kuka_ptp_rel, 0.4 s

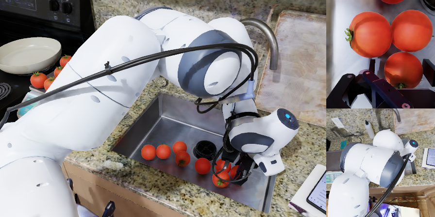R joints -24 49 -1 -106 34 148 27, 554 -218 33, 6 27 -96, 98 16 11, 71. Camera -92 -307 825, 66 41 -63, 53 -85 0

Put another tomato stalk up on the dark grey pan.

PTP_REL {A1 0.06, A2 0.00, A3 -0.07, A4 0.11, A5 -0.10, A6 -0.21, A7 0.14}
GRIP(70.4)
